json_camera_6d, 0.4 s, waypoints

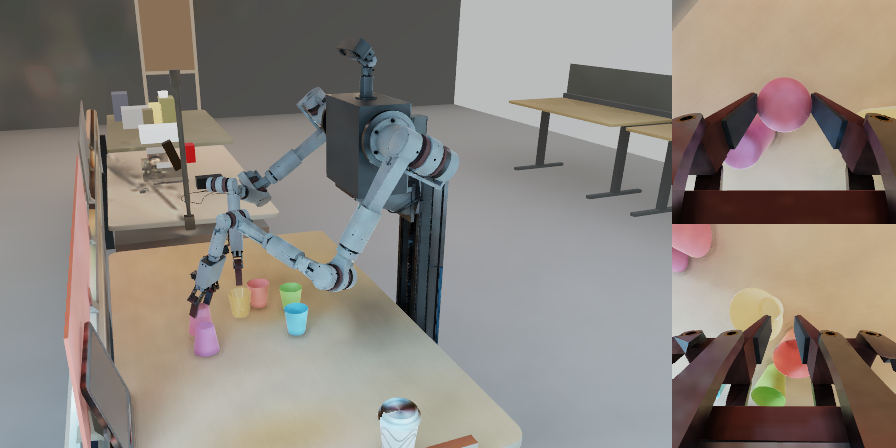R -322 184 1958, 3 98 22, -19 -21 96, 26. L -414 259 1795, -31 84 45, 40 -31 86, 57. Base. Head 0 50. Camera 956, 0 -94 -34
{"right": {"position": [-0.322, 0.184, 1.958], "rotation": [-0.981, 0.068, -0.180, -0.190, -0.207, 0.960], "gripper": 0.026}, "left": {"position": [-0.414, 0.259, 1.795], "rotation": [-0.862, -0.448, 0.236, 0.398, -0.311, 0.863], "gripper": 0.057}, "base": [0.000, 0.000, 0.000], "head": [0.000, 0.874]}

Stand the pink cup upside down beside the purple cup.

{"right": {"position": [-0.323, 0.190, 1.958], "rotation": [-0.981, 0.061, -0.182, -0.191, -0.203, 0.960], "gripper": 0.028}, "left": {"position": [-0.414, 0.264, 1.796], "rotation": [-0.863, -0.446, 0.237, 0.398, -0.312, 0.863], "gripper": 0.016}, "base": [0.000, 0.000, 0.000], "head": [0.000, 0.871]}
